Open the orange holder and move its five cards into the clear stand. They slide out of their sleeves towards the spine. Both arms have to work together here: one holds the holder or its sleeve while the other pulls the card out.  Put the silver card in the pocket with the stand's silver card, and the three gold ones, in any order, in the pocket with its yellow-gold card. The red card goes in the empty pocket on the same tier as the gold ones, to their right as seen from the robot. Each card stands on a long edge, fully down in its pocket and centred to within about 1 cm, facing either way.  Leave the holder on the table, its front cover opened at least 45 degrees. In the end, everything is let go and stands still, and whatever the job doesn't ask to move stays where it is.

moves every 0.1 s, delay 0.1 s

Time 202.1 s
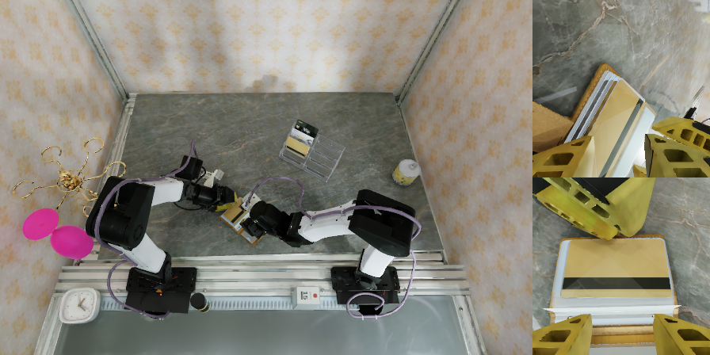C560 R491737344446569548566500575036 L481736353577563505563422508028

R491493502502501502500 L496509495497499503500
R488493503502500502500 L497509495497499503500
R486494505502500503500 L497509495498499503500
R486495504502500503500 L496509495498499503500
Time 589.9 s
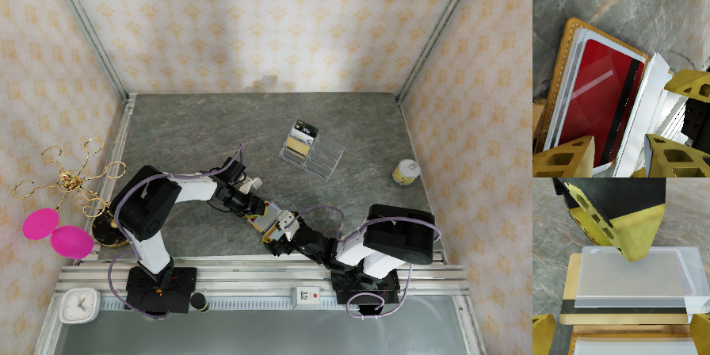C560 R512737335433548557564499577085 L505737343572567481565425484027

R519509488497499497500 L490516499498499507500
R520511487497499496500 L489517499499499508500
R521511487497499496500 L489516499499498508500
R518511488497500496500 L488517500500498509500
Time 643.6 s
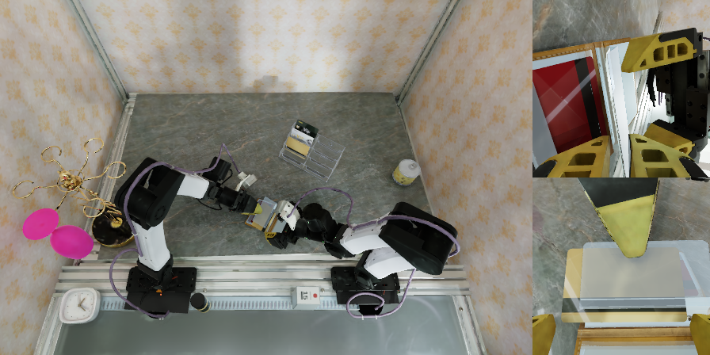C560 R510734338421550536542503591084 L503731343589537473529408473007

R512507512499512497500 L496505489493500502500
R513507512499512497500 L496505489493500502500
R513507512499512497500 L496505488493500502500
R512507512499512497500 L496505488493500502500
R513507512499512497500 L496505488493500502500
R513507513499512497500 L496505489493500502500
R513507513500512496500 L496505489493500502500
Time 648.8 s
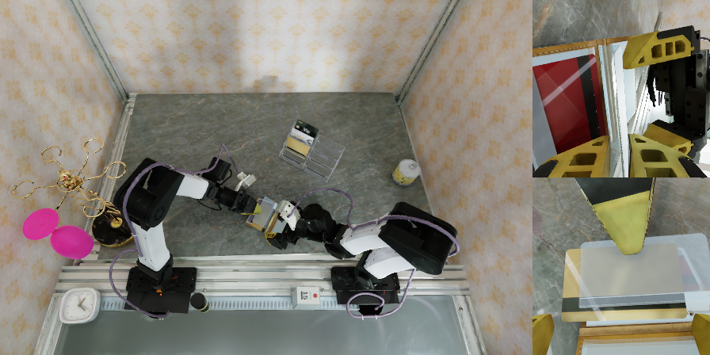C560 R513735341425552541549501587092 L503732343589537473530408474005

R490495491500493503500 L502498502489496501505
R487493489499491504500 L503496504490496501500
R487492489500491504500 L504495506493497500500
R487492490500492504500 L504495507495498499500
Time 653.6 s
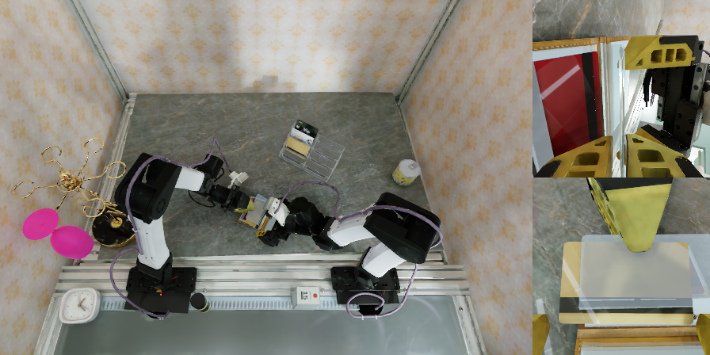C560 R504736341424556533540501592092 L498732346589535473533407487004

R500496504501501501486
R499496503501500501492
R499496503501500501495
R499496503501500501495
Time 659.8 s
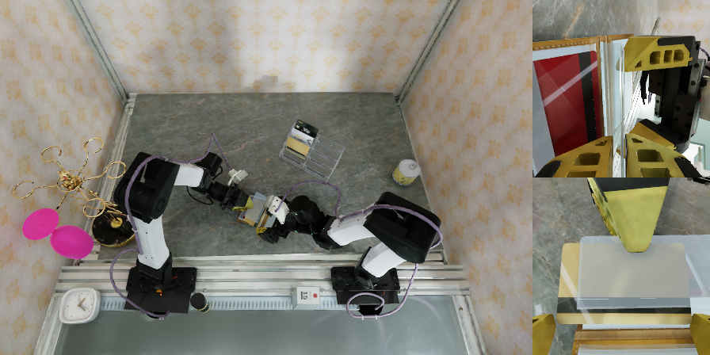C560 R503734342422553533539500592084 L496729347589535471532406486003

R511518493495501493500 L491496506
R511519493495501492500 L491496507
R512521492494501492500 L492498506
R513522491494501491500 L493500505
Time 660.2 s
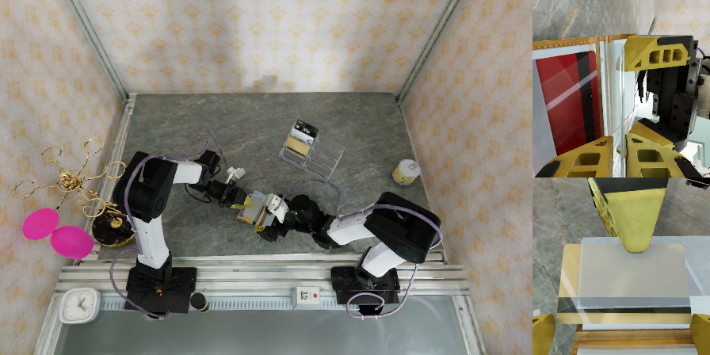C560 R502732343421550534539500592084 L495728348589534471531406486003

R514523491494501491500 L494501504
R515524491494501491500 L494501504
R515524491494501491500 L494501505
R515524491494501491500 L495501505
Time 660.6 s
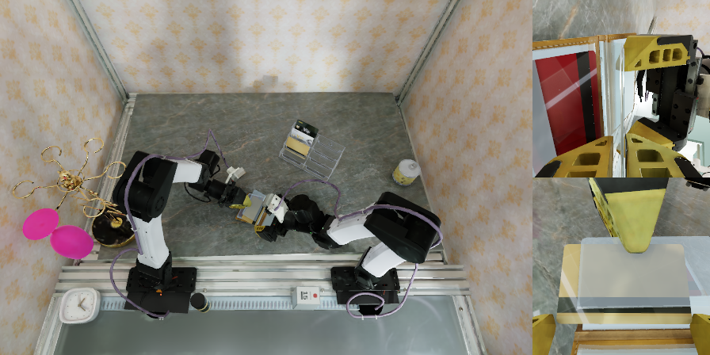C560 R501732343420550534539500592084 L495727348589534471531406486003

R515524491494501490500 L495502505
R515525491494501490500 L495502505
R515524491494501490500 L495502505
R515525491494501490500 L495502505
R515525491494501490500 L495502505
R515525491494501490500 L495502505
R515524491494501490500 L495502505
R515524491494501490500 L493500506
R515525491494501490500 L492499507
R515525491494501490500 L490498508
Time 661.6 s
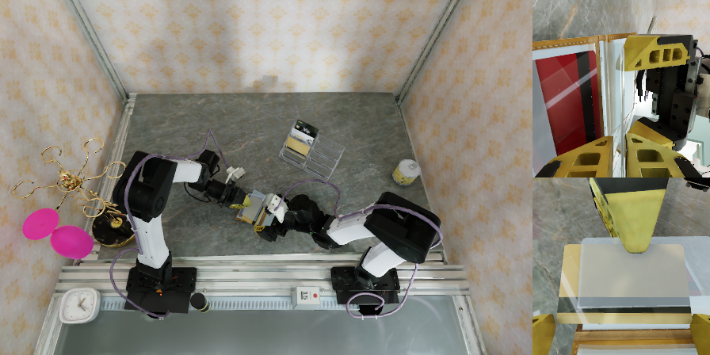C560 R501732343420550534539499592084 L495727348589533470531406486003

R516525491493501490500 L489498509
R517527490493501489500 L488498509500498502497
R518528490493501489500 L488498510500497502497
R519530489492501489500 L487498510500497503497
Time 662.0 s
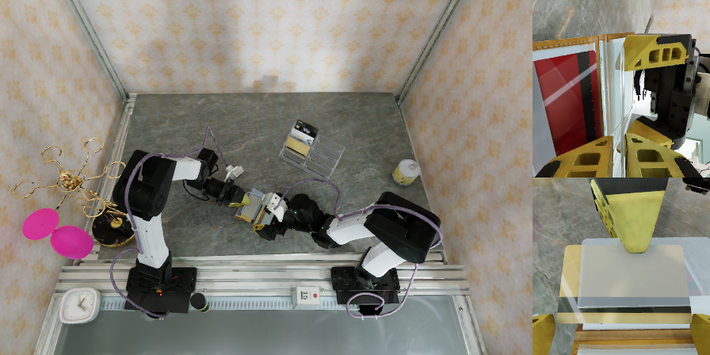C560 R500730344419548535539499592084 L494726348590533470530406485003

R519531488492501488500 L486499511500497503497
R520533488492501487500 L485499511500497503497
R521534488491501487500 L485499512500497503497
R522536487491501486500 L486501511500497504497
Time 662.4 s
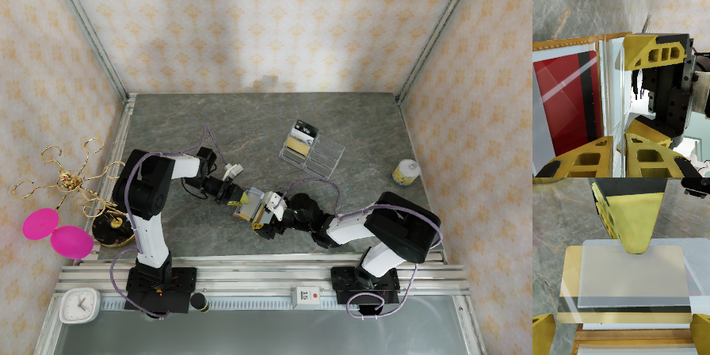C560 R500729344418546535539499592084 L493724349590532470528405485003

R523538486490501486500 L487503510500497504497
R524539486490501485500 L487504510500497504497
R524540486490501485500 L488504510500497505497
R524540486490502485500 L488504510500496505497
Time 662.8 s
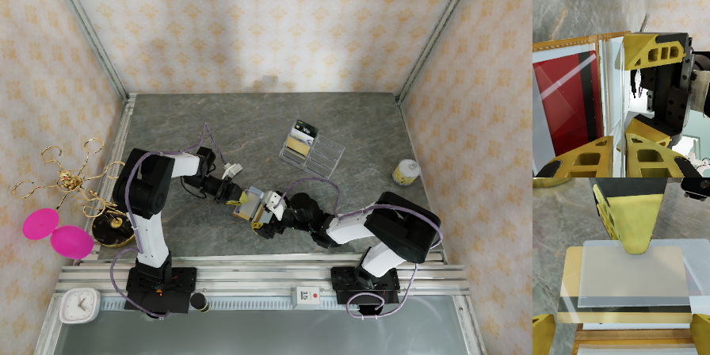C560 R499728344418545535539499592084 L492724349590531469528405486003

R524540486490502485500 L488504511500496505497
R524540486490502485500 L488504511500496505497
R524540486490502485500 L488504510500496505497
R524540486490502485500 L488504510501496505497
R524540486490502485500 L489504511501496505497
R524540486490502485500 L489505510501496505497
R524540486490502485500 L489504511501496505497
R524540486490502485500 L489505510501496505497
R524540486490502485500 L488505510500496505508
R524540486490502485500 L489505511501496505500
R524540486490502485500 L489505511501496505500
R524540486490502485500 L489504510501496505500
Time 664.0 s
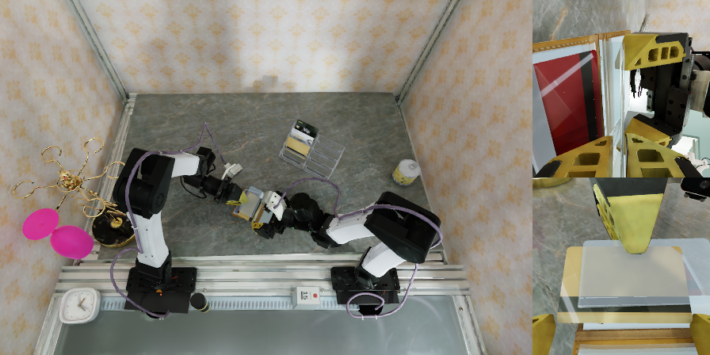C560 R499728344418545535538499592084 L492724349590531469528405486004

R524540486490502485500 L489505510501496505500
R524540486490502485500 L489504510501496505500
R524540486490502485500 L489505510501496505500
R524540486490502485500 L489505510501497505500
R524540486490502485500 L489505510501497505500
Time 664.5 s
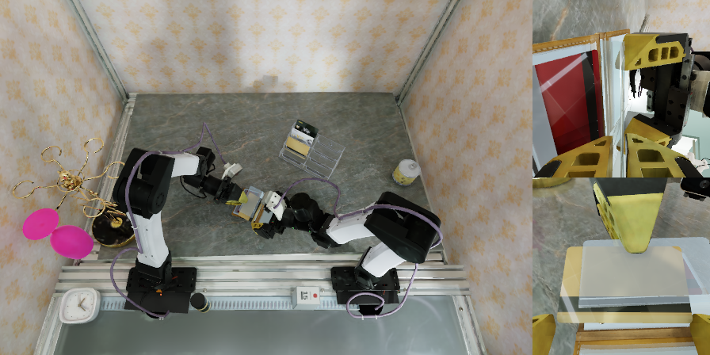C560 R499728344418545535539499592084 L492724349590531469528405486004

R524540486490502485500 L489504510501497505500
R524540486490502485500 L490505510501497505500
R525540486490502485500 L490505510501497505500
R525540487490502485500 L490505510501497505500
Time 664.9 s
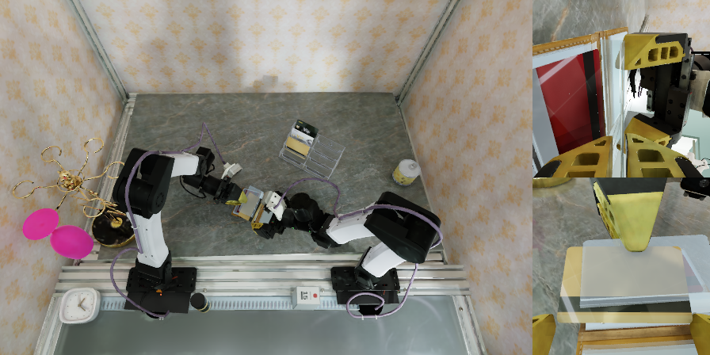C560 R499728344418545535538499592084 L492724349590531469528405486004

R524540487490502485500 L491505510501497505500
R524540486490502485500 L491505510501497505500
R524540487490502485500 L491505510501497505500
R524540487490502485500 L491504510501497505500
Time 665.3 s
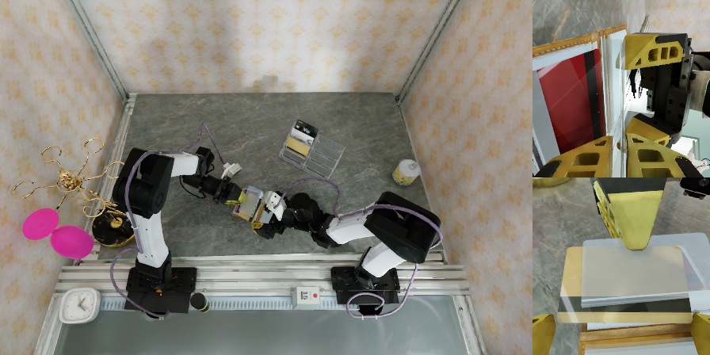C560 R499728344418545535538499592084 L492724349590531469528405486004

R524539487490502485500 L491504510501497505500
R524539487490502485500 L491504510501497504500
R524539487490502485500 L492504509501497504500
R524539487490502485500 L492504509501497504500
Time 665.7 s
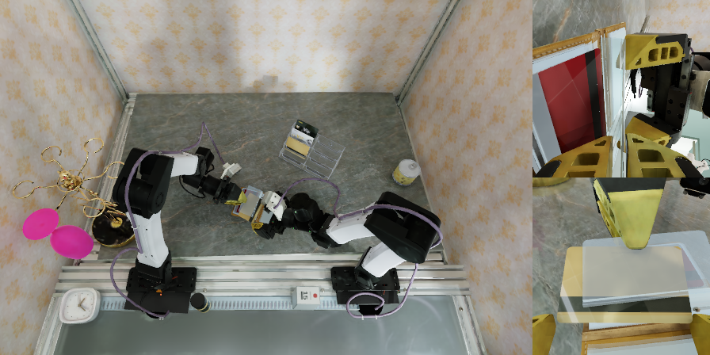C560 R499728344418545535538499592084 L491724349590531470528405486004

R524539487490502485500 L492504509501497504500
R524538487490502485500 L492504509501497504500
R524538487490502485500 L492504509501497504500
R524538487491502485500 L492504509501497504500
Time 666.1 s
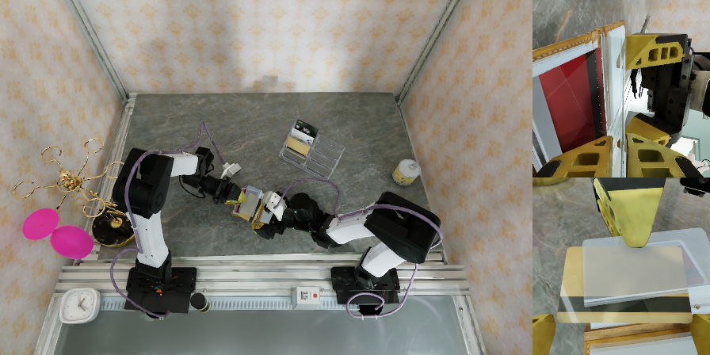C560 R499728344418545535538499592084 L491724349590531470529405486004

R524538487491502485500 L492503509501497504500
R523538487491502486500 L493503509501497504500
R523538487491502486500 L493503509501497504500
R523537487491502486500 L493503509501497504500
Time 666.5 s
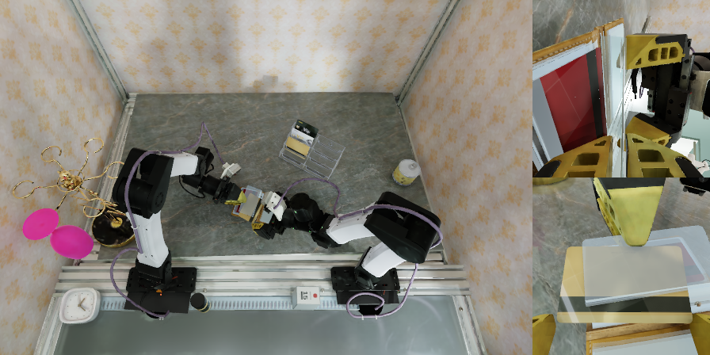C560 R499729344418546535538499592084 L491724349590532470529405486004

R523537487491502486500 L493503509501497504500
R523537487491502486500 L493503509501497504500
R523537487491502486500 L493503509501497504500
R523537488491502486500 L493503509501497503500
R523537488491502486500 L493503509501497503500
R523536488491502486500 L493503509501497503500
R523536487491502486500 L493503508501498503500
R522536487491502486500 L493503508501498503500
R522536487491502486500 L493503508501498503500
R522536488491502486500 L493503508500497504500
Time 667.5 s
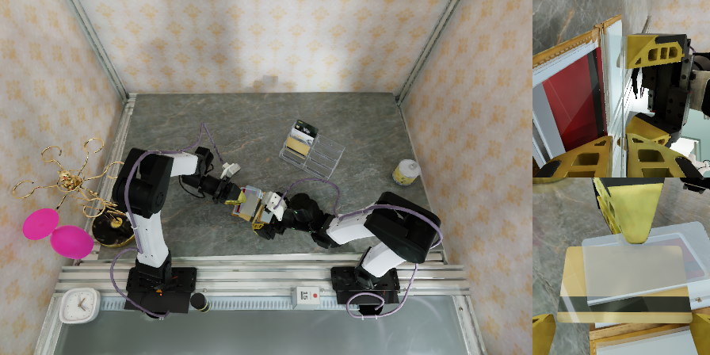C560 R500729344418546535539499592084 L491724350590532470529405486004

R523536488491502486500 L493503508500497504500
R522536488491502486500 L494503508500498504500
R522536488491502486500 L494503508500498503500
R522536488491502486500 L494502508500497503500
R522536488491502486500 L495503506500499503490
R522535488491502486500 L497504504499500504496
R522535488491502486500 L499505503499501504497
R522535488491502486500 L501507501499502504497
R522535488491501486500 L502508499499503505497
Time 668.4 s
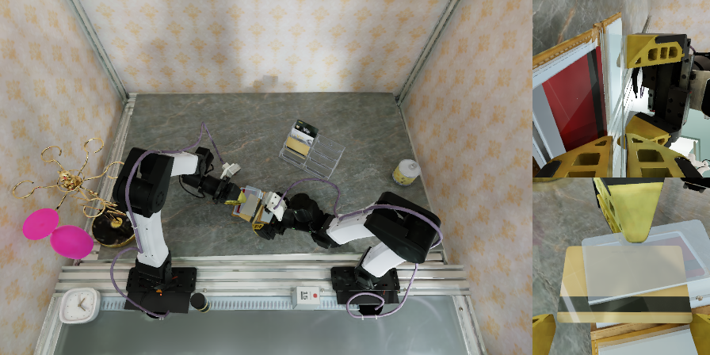C560 R500729344419547535539499592084 L491724350590532469529405486003

R521534488491501487500 L504508498499504505497
R520533488492501488500 L505508497499505506497
R520531488492501488500 L506509495499506507497
R518530488492501489500 L507509494499506508497
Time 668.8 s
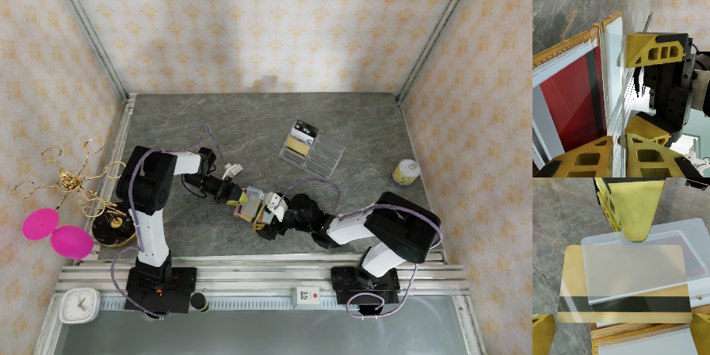C560 R501731344420549535540499592084 L492726350589532467529405486003

R516528488493500489500 L508509493499507508497
R515525489493500490500 L508510492499507509497
R513523490493499491500 L508510492499507509497
R512522489494499491500 L507509491498507508497
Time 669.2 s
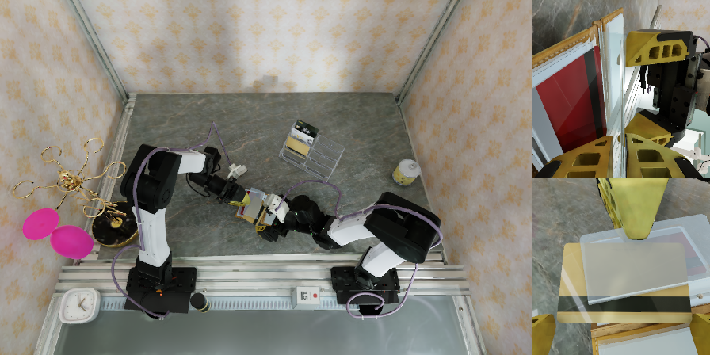C560 R503733343422551535541499591084 L494728349586536464532407484003

R511520489494499492500 L507508491498507508497
R509519489494498493500 L507508490497507507497
R507516490495498494500 L506507490498507507497
R506513491496498495500 L506506490498506506497
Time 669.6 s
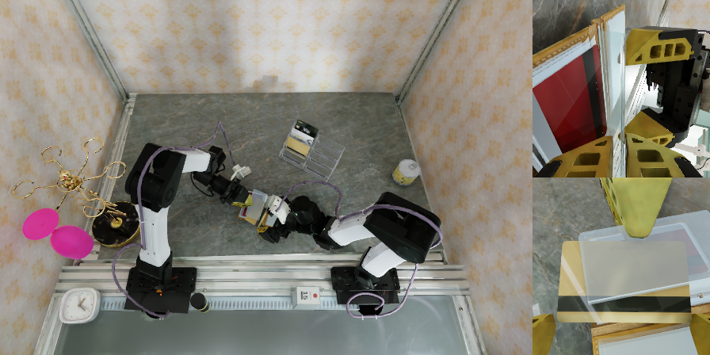C560 R504735343424555535542500591084 L496730349583539460535408483003

R505511493497498495500 L506505490498506506497
R504509494497499496500 L505504491498505505497
R503507495498499497500 L504503492498505505497
R502506495498499498500 L503501492498504504497
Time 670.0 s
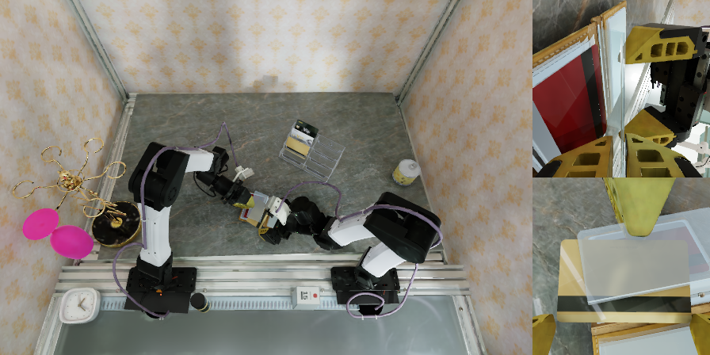C560 R505737342425557534542500591084 L497731348581541458537409482003

R502505496 L503500492498504504497
R501504496 L502500493498504503497
R501504496 L502500493498504503497
R501504496 L502500493498503502497
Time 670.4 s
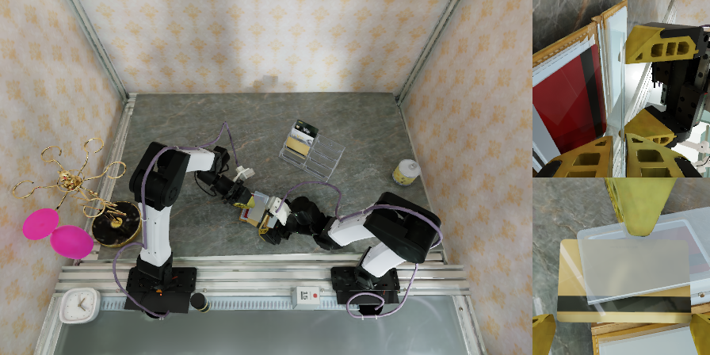C560 R506737342425557534542501591084 L497731348580542457538409482003

R500503497 L501500493499502502497
R500503497 L500500494
R500503498 L500500494
R501503498 L500500495
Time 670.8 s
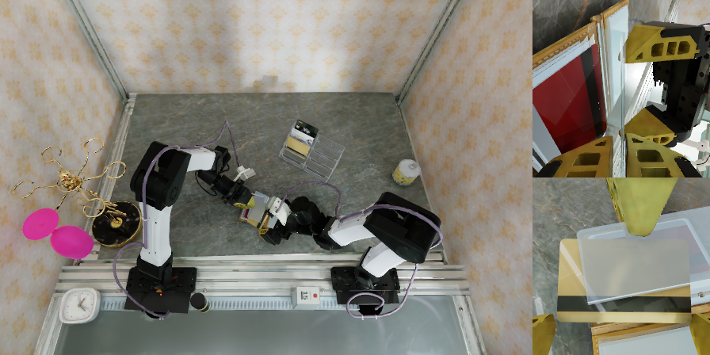C560 R506738342426558534542501591084 L497731348579542456539410482003

R501502498 L500500496
R501503498 L500499496
R500502498 L500499497
L500499497
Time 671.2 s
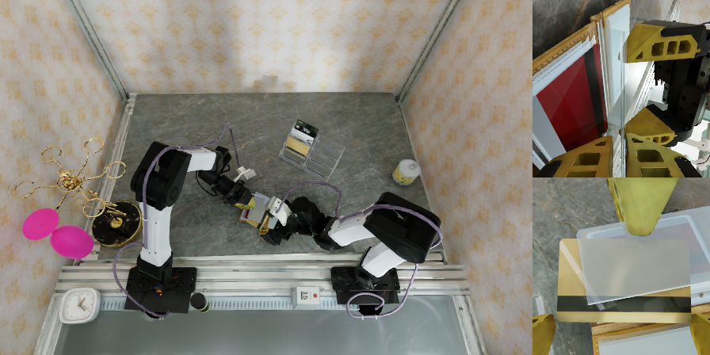C560 R506738341425558533541501591084 L497732347579543456539410482003

R500502499 L500499498
R501502500 L500499498
R501502500 L499499498
R501502499 L499499498
L499498499
L500498500
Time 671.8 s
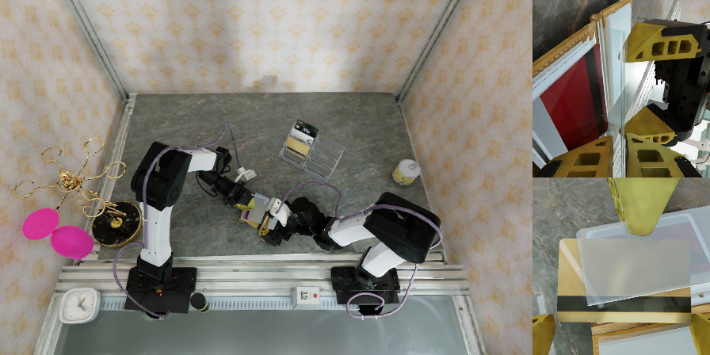C560 R506738341425558532541502591084 L497732347578543455540410483003

L500498500
L500498500
L500498500500500499509
L500498501
L500498501
L501497502
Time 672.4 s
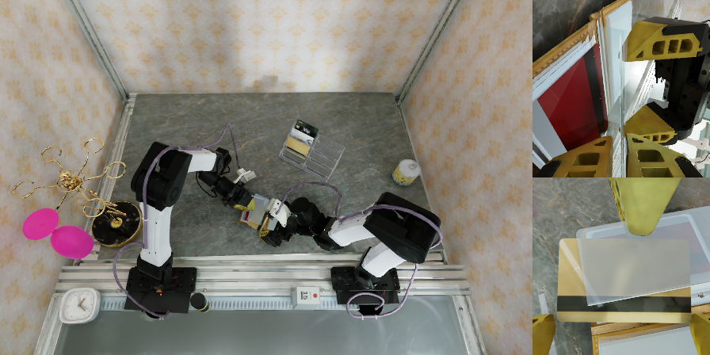C560 R506738340425559531539502592084 L497732346578543454540410483004

R500500502 L501497503
R500500502 L501497503
R501500503 L501498503
R501501503 L501498503
R501501503 L502498503
R501500502 L502498502
R501501502 L502498502
R501501502 L502498503
R501500502 L502498503
R500500503 L502498502
R500500503 L502498502
R501501502 L501498503
R501501502 L501498503
R501500502 L502498502
R501500503 L502498502
R501500503 L502498502
R501500503 L502499501
R501500503 L504500499
R501499504 L504500498
R501499504 L504501497
R501499505 L504501496
R500498506 L504501495
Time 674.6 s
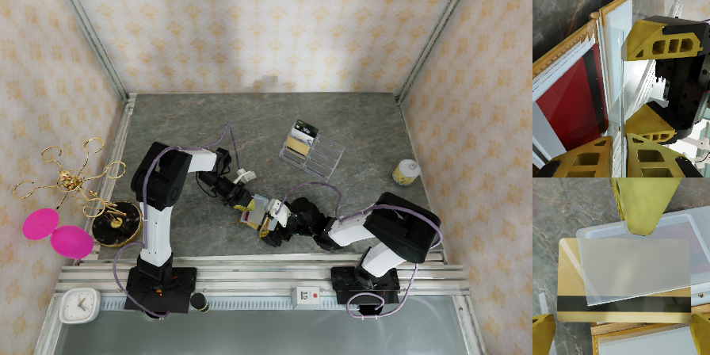C560 R506739340425559531539502592084 L497732346578543454540410483004

R500498506 L504501494
R500497507 L503500492
R500497508 L503500491
R500497509 L502500490
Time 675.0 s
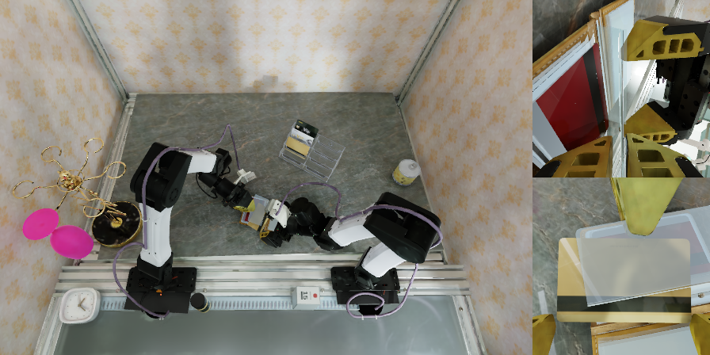C560 R506739340425559530538501592084 L497732345578544455541410483004

R501497510 L502500490
R501497511 L501500489
R502497512500503500500 L500500488
R502497513500504500500 L499500487
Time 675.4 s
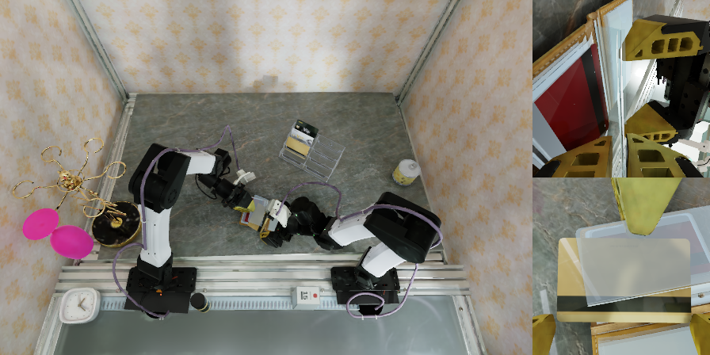C560 R506739339425559529536502593084 L497732345578544456541410483004

R502497513501504500500 L499501487499501499509
R503497514501505500500 L500501488
R503497514501506500500 L500501488
R503498514501506500500 L500501489
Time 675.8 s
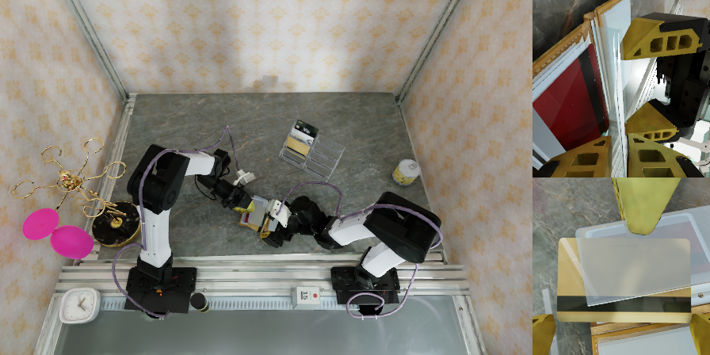C560 R506739339424559527535502594084 L497732345579544457540410482005

R503497514501506500500 L500501489
R503498514501506500500 L500501489
R503497515501507500500 L500501490
R503497516501507500500 L501501491497501500500
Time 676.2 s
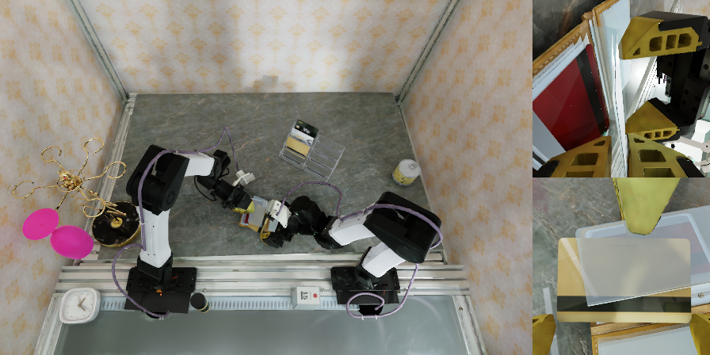C560 R506739339424559526533502594084 L497732344579544457540410481005

R503497516501508500500 L501500492497501500500
R503496517501509500500 L501500494
R503496518501509501500 L501499495
R503496518501509501500 L501499495
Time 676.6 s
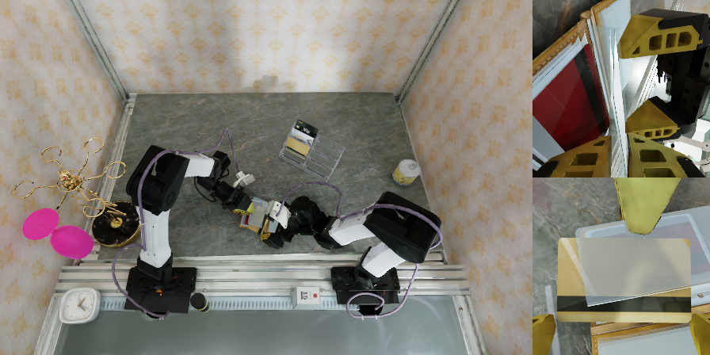C560 R506739338424560525532502595084 L497733343579544457540410481005

R503496518501509501500 L501499495
R503496518501509501500 L501499495
R503495518501509501500 L501499496
R503496518501509501500 L501499496
R503496519501509501500 L501499496
R503495519501509501500 L501499496
R503495518501509501500 L500499496
R503496519502509501500 L500499496
R503495519502509501500 L500499496
R502496515501508500500 L500499497
R502497513501506500500 L500500498
R502497511501505500500 L500500498499500500500
R501498508501503500500 L499500499
R501498505500502500500
R501498503500501500500 L499500500500500500500
R501498504
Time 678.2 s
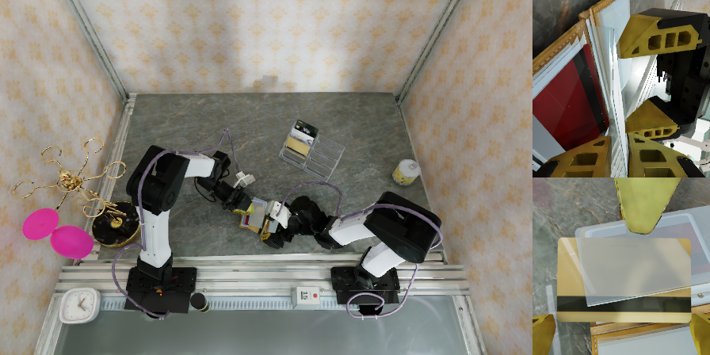C560 R506739338423560524532502595084 L497733343579544456540410481005

R501499504
R501499505
R501498505 L499500502
R501498505 L499500502
R501499505 L499500502
R501498505 L499500502
R501499505 L499500502
R501498505 L499500502
